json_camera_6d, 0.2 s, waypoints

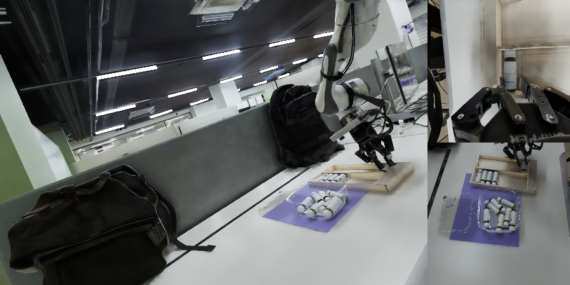R 608 81 770, 29 85 -44, -23 51 83, 29. Camera 362, -37 -93 -5
{"arm": {"position": [0.608, 0.081, 0.770], "rotation": [-0.929, 0.137, -0.344, -0.233, 0.507, 0.830], "gripper": 0.029}}

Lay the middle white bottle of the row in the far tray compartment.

{"arm": {"position": [0.607, 0.079, 0.770], "rotation": [-0.927, 0.143, -0.346, -0.232, 0.508, 0.830], "gripper": 0.029}}
